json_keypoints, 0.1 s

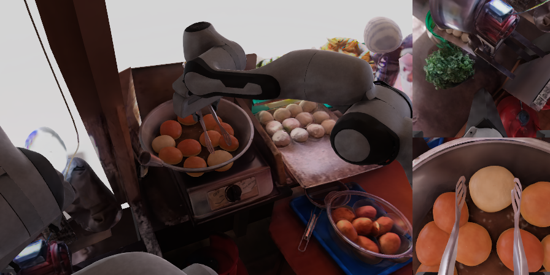R 618 108 290, -1 -7 -100, -46 88 -6, 57. L 154 512 408, 0 -1 -100, 75 -66 0, 78. Camera -242 279 983, 72 -15 -67, -20 -98 0
{"right": {"points": [620.0, 116.2, 409.4, 636.2, 73.9, 291.9, 600.7, 141.9, 287.6]}, "left": {"points": [154.0, 512.7, 527.6, 190.9, 479.7, 407.8, 117.3, 544.3, 407.4]}}

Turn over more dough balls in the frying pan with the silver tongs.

{"right": {"points": [628.8, 120.6, 412.6, 639.8, 82.7, 293.0, 601.9, 149.0, 292.9]}, "left": {"points": [154.0, 512.7, 527.6, 190.9, 479.8, 407.8, 117.2, 544.4, 407.4]}}
